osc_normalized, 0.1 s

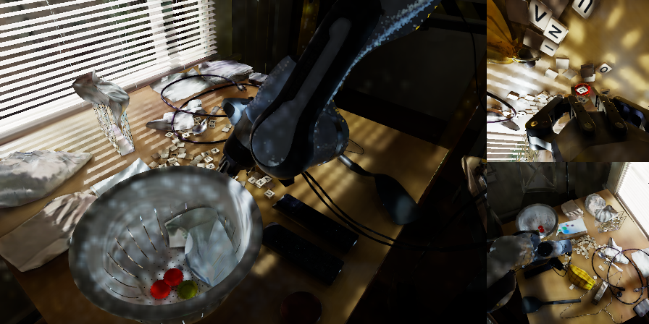R 671 -4 18, 49 7 -87, -14 99 0, 33. Camera 477 476 529, 19 -74 -65, -97 -26 1

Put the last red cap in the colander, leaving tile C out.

[0.006, 0.000, 0.052, 0.000, 0.000, 0.000, 1.00]
